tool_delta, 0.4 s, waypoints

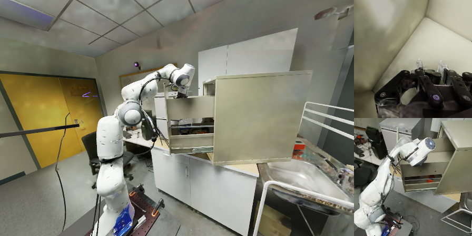R 11 96 919, -26 81 52, 85 -7 52, 31. Camera 658, -1 24 97, 100 6 0

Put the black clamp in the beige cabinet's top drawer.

R498497512499501502474
